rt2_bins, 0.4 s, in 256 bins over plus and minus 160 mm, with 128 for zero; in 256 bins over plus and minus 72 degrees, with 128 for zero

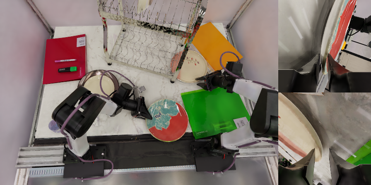R 355 -302 22, 52 21 -83, -78 -28 -56, 27. L 165 -9 19, -18 -88 -44, -5 -43 90, 13. Camera 7 53 815, 35 -2 -94, -4 -100 1

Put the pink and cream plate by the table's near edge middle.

0 127 128 128 128 128 128 175 128 128 128 128 128 128 255
